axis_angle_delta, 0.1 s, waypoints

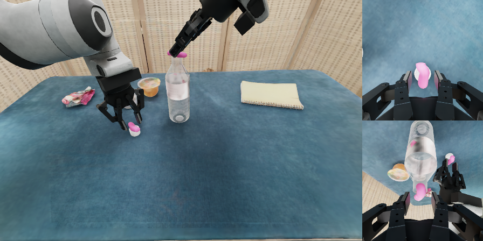R 515 -8 242, 25 62 -75, -93 37 -1, 36. L 458 147 46, -18 -16 -97, -66 75 0, 39. Camera 93 -17 375, 74 2 -67, 0 -100 -3

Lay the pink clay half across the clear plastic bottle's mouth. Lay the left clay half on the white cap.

right position: -0.7 -1.6 3.0; rotation: -0.35 0.74 0.57 0.6; gripper: 3.7
left position: 0.4 0.4 3.6; rotation: 0.53 0.85 -0.07 0.2; gripper: 4.0
